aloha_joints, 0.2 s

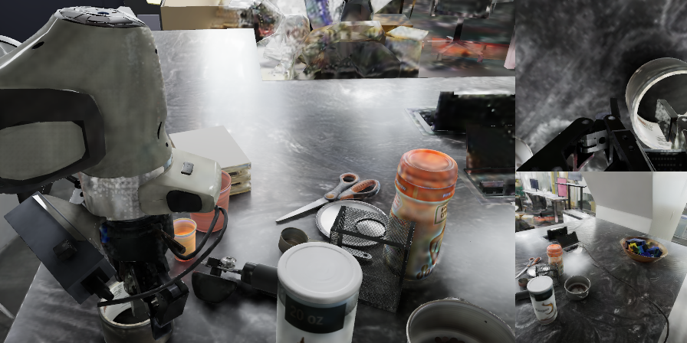R joints 11 -25 13 -162 7 138 -12, 325 137 50, -1 0 -100, -48 88 0, 40. Camera 353 -280 494, 20 83 -52, 97 -23 0
[0.193, -0.431, 0.232, -2.820, 0.130, 2.403, -0.215, 0.45]

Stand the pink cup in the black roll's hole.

[0.201, -0.458, 0.236, -2.753, 0.141, 2.315, -0.202, 0.44]
